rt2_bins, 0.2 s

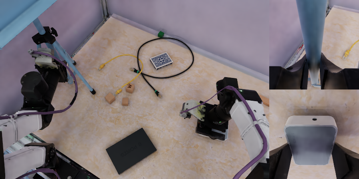R 413 -145 33, -4 13 -99, 97 25 -1, 70. L 315 468 152, 90 44 -6, 44 -90 0, 18. Camera 65 -2 762, 41 24 -88, 50 -86 0

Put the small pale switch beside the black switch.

0 114 156 129 128 128 161 168 128 128 128 128 128 128 255
